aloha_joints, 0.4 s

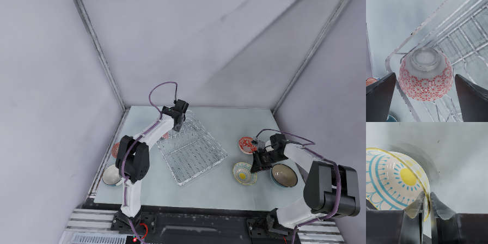R joints -9 94 55 -48 -27 -23, 257 -284 49, 14 44 -89, 28 -88 -39, 5. L joints -25 117 101 -43 -35 0, 468 196 157, 64 33 -69, -6 -88 -48, 79. Camera -83 70 830, 65 3 -76, 4 -100 -1
[-0.430, 2.036, 1.762, -0.745, -0.618, 0.002, 0.94, -0.154, 1.644, 0.967, -0.835, -0.472, -0.403, 0.06]

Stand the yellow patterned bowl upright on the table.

[-0.430, 2.026, 1.760, -0.736, -0.614, 0.000, 0.95, -0.158, 1.648, 0.950, -0.833, -0.475, -0.388, 0.00]
